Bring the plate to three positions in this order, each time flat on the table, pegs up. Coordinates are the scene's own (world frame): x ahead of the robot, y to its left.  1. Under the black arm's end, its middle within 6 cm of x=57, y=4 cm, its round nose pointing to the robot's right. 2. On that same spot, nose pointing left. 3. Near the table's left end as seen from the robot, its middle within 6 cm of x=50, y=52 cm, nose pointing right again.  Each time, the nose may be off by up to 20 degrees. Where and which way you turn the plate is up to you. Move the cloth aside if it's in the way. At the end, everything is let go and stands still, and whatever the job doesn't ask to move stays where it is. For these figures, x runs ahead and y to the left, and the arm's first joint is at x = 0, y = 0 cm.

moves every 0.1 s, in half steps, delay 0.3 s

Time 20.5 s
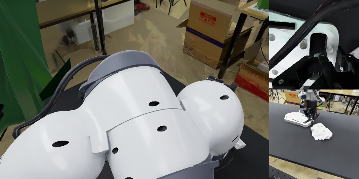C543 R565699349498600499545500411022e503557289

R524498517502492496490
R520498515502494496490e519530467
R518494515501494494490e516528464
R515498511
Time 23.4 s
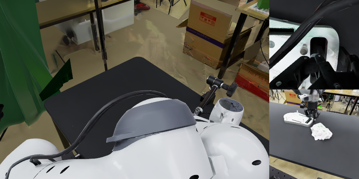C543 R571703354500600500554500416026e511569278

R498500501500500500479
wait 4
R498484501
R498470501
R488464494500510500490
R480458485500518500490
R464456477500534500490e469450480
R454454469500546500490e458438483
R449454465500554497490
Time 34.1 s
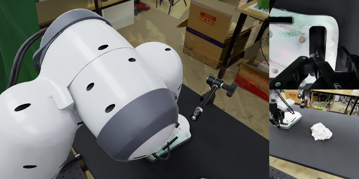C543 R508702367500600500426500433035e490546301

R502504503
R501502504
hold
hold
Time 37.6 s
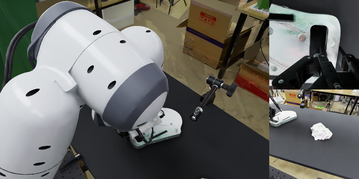C543 R494700384499600500415499447022e486547311

R461480591499522496490e468506552
R468480576499516496490
R464480581500516497490
R462478585500518497490
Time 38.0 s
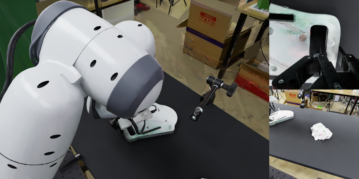C543 R487700393499600500410499456022e485548317

R460478592500522497490
R469478578500518497490
R464478581499520498490
R462478585499522498490
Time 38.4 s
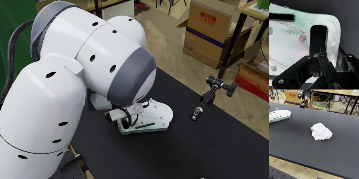C543 R480700403499600500406499465022e482551324

R459478588499524498490
R465478576499520498490
R466478570499518498490e467508536
R472478561499518498490e467506530
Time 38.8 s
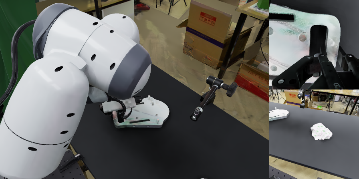C543 R474700415499600500402499478022e480554331

R475478554499516498490
R476476549499514498490
R480476541499512498490
R484476536497510500490
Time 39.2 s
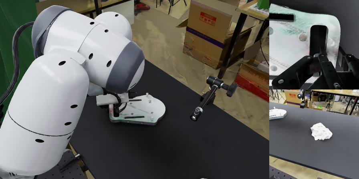C543 R469700423499600501401500487022e477557336

R486476532497508500490
R486476529497508500490
R485476528497508500490
R484476526497508500490
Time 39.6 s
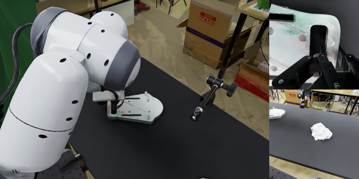C543 R467700427500600501400500492022e476558339

R486476522
R487476516
R491476511
R492476510
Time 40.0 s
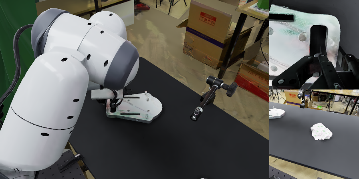C543 R466700429500600501400500496022e475559340

R494476509
R493476507
R495476506
R496480505
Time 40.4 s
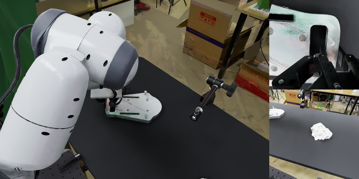C543 R466700430500600501400500497022e475560341

R501482502
R504484499
R506486498
R508488497
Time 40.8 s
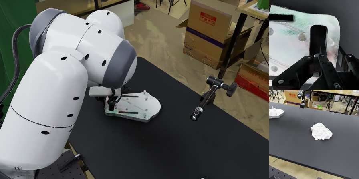C543 R464699431499600499400499499022e474559341

R508490497
R507494495
R504496495
R503500493
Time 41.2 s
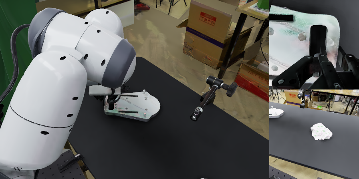C543 R464698432499600499400499498022e473559341

R503502493
R503502493
R502502496
R502502496
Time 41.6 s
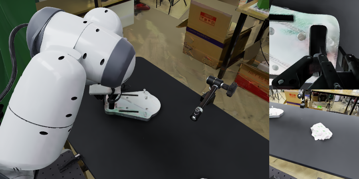C543 R464697432500600499400500497022e473558341

hold
hold
hold
R500504500
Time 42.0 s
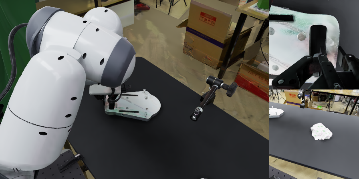C543 R465697431500600499400500496022e473558340

R498504501
R498504501
R498504501
R498504501
R485504528500512500490
R470504555500524500490
R458504576500532500490
R449508595500538500490
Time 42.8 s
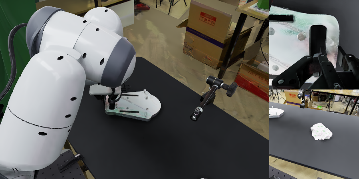C543 R465697431500600499400500497022e473558340

R446510607498540501490
R453512599498536501490
R456514604497540502490
R462516605496544501490
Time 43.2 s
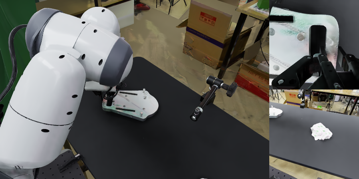C543 R461696438501600501401500512023e471560343

R469520588496538501490
R468522591494540502490
R466522595494546502490
R469522602494552502490
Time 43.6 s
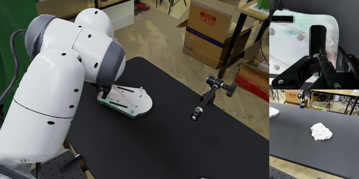C543 R456695451501600502405500531023e467566350

R472524606494556502490
R474528602494556502490
R480530593494552502490
R483532570494540502490
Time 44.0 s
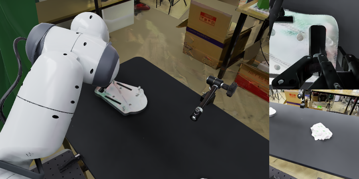C543 R454694463501600502414500551023e462574356

R485534559494534502490
R489534550495532503490
R487534541495528503490
R484540529494520502490
